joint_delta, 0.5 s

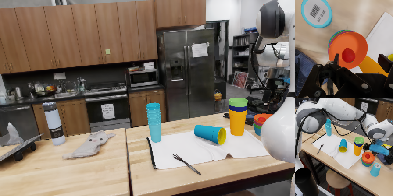R joints -25 18 -21 -105 16 111 -69, 441 -377 143, -3 23 -97, -27 94 23, 88. Camera -207 435 494, 94 -23 -25, -27 -96 -10

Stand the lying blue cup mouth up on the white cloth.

R540317514251475620524501
